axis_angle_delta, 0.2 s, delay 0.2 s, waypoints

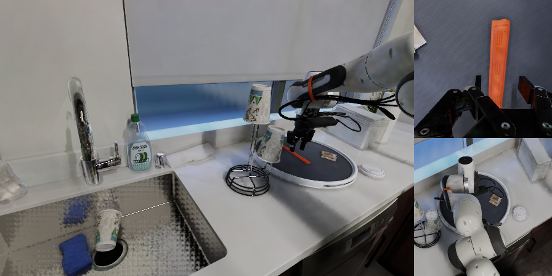R 734 -161 53, -2 0 -100, 2 100 0, 52. Camera 131 559 469, 83 -36 -42, -37 -93 5

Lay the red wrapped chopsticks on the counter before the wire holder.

position: -0.2 -0.1 -2.0; rotation: -0.14 -0.81 0.57 0.3; gripper: 5.2
